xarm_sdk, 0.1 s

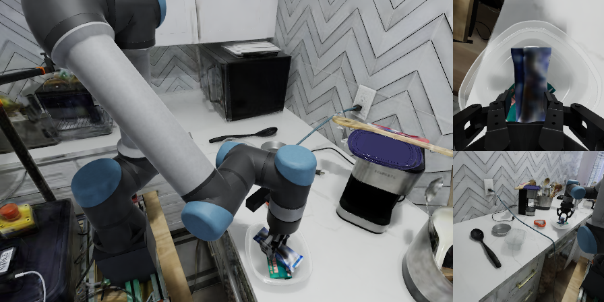R 402 -225 59, 0 1 -100, 91 42 0, 41. Camera 179 -496 603, 26 77 -58, 95 -32 -1
arm.set_servo_cartesian([402.4, -224.9, 59.0, 180.0, -0.6, 114.8])
arm.set_gripper_position(411)

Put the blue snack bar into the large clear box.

arm.set_servo_cartesian([402.1, -225.0, 53.1, 180.1, -0.7, 114.9])
arm.set_gripper_position(71)
